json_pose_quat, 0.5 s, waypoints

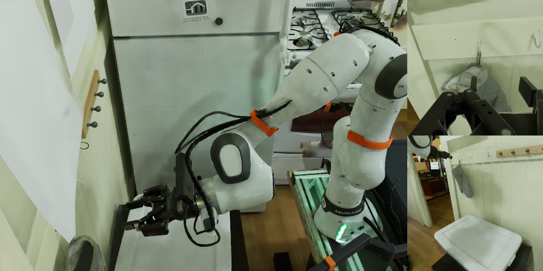R 639 216 699, 97 0 -26, -2 -100 -7, 60. Camera 508 821 1460, -6 -76 -65, -100 8 0
{"arm": {"position": [0.639, 0.216, 0.699], "rotation": [0.022, -0.793, 0.029, -0.608], "gripper": 0.060}}

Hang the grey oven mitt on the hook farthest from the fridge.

{"arm": {"position": [0.641, 0.217, 0.700], "rotation": [0.022, -0.794, 0.028, -0.607]}}
